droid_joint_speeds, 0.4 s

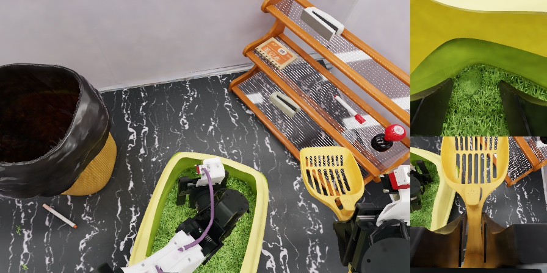R joints 48 53 77 -82 38 45, 173 -244 298, 75 -12 -65, -16 -99 0, 23. L joints -56 124 70 15 -58 -21, 373 -12 45, 93 13 -35, 6 -97 -21, 74. Camera 150 -7 743, 44 -7 -89, -17 -98 -1

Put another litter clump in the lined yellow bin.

[0.00, 0.00, 0.00, 0.00, 0.00, 0.00, 1.00, 0.00, 0.00, 0.01, -0.02, 0.00, -0.02, 0.14]
